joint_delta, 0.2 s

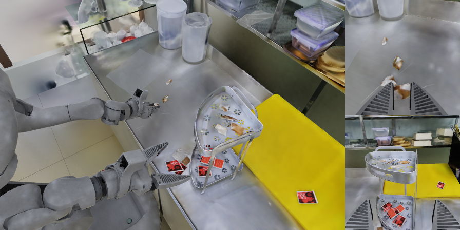R joints -129 4 7 -162 6 -16 6, 330 -258 318, 92 0 -38, -2 -100 -3, 119. L joints 70 -6 19 -106 -16 28 47, 490 172 57, 70 31 -64, 41 -91 0, 32. Camera 126 -553 983, 34 53 -78, 84 -54 0

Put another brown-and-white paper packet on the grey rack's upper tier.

L501502500496500504500490
